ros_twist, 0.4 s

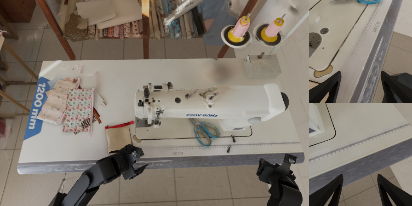R 579 -574 40, 64 -25 -72, -36 -93 1, 58. L 610 -64 45, 33 -67 -67, -90 -43 0, 66. Base. Camera 506 -91 827, 40 -3 -92, -2 -100 3

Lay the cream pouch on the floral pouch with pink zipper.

right_twist: {linear: {x: 0.000, y: 0.000, z: 0.000}, angular: {x: 0.00, y: 0.00, z: 0.00}}
right_gripper: {position: 0.058}
left_twist: {linear: {x: 0.000, y: 0.000, z: 0.000}, angular: {x: 0.00, y: 0.00, z: 0.00}}
left_gripper: {position: 0.068}
cmd_vel: {linear: {x: 0.029, y: 0.038}, angular: {z: 0.000}}
